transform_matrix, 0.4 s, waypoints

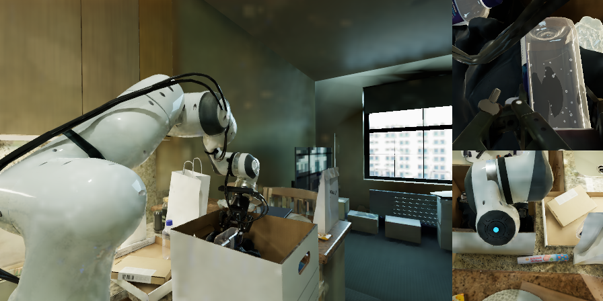R 549 116 185, -60 -6 -80, -11 99 0, 58. Camera -106 -354 514, 80 59 0, 59 -80 -1
matrix: -0.792 -0.108 -0.601 0.549 -0.089 0.994 -0.062 0.116 0.604 0.005 -0.797 0.185; gripper: 0.058

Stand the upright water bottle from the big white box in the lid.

matrix: -0.840 -0.092 -0.535 0.542 -0.053 0.995 -0.088 0.139 0.540 -0.046 -0.840 0.286; gripper: 0.018
